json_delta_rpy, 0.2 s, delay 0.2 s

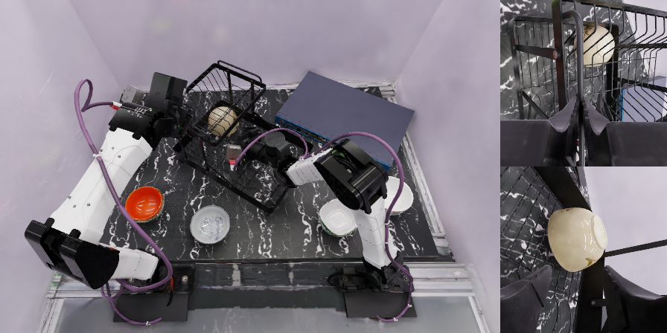R 436 85 104, 54 83 -13, 47 -17 86, 52. L 357 217 281, 71 23 -67, 68 -46 57, 6. Camera -126 25 850, 51 2 -86, 0 -100 -2

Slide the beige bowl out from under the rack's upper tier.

{"right": {"position": {"x": 8.1, "y": 9.1, "z": -7.1}, "grip": 0.56}, "left": {"position": {"x": 0.0, "y": 0.4, "z": 0.0}, "grip": 0.00}}
